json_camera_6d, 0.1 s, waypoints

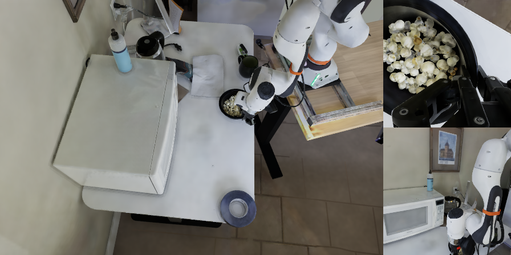R 262 -52 1389, -6 26 96, 37 90 -22, 15. Camera 1275, 0 -44 -90
{"arm": {"position": [0.262, -0.052, 1.389], "rotation": [0.928, -0.340, 0.152, 0.367, 0.904, -0.219], "gripper": 0.015}}

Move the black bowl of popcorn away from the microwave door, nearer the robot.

{"arm": {"position": [0.253, -0.047, 1.390], "rotation": [0.927, -0.338, 0.161, 0.366, 0.908, -0.202], "gripper": 0.000}}
